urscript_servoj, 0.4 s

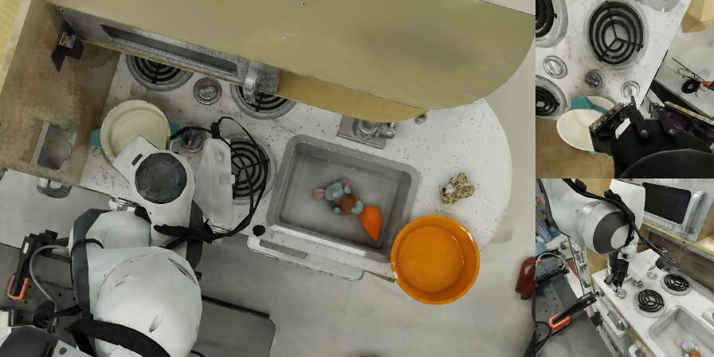R joints -27 49 15 -123 -36 166 -92, 494 -36 55, -4 6 -100, -93 -36 1, 27. Camera 482 -217 1335, 7 2 -100, 31 -95 0
servoj([-0.4749, 0.8592, 0.2677, -2.1553, -0.6211, 2.8955, -1.6139])
rq_move(178)

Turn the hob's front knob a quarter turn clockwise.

servoj([-0.4313, 0.9420, 0.2227, -2.0844, -0.6437, 2.9554, -1.5926])
rq_move(177)
